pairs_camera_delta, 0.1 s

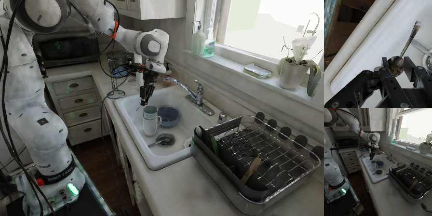R -90 -27 874, -26 93 25, 32 -16 93, 30. Camera 589, 0 -84 -55

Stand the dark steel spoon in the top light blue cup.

position x=+10 y=-34 z=+28 rotation rx=-3.6 ry=-5.4 rz=-11.2 grip=-29
